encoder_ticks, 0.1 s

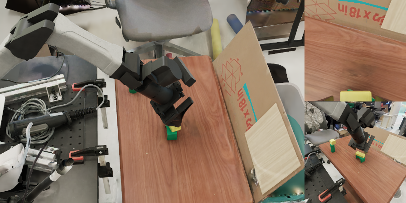R joints -5 136 100 -16 -15 -19, 561 -17 66, 62 20 -76, 33 -94 1, 74. Camera 452 -809 1009, 4 67 -74, 100 -6 0
1995,3599,3186,1870,1881,1830,74

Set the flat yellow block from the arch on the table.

1996,3618,3189,1869,1894,1828,74
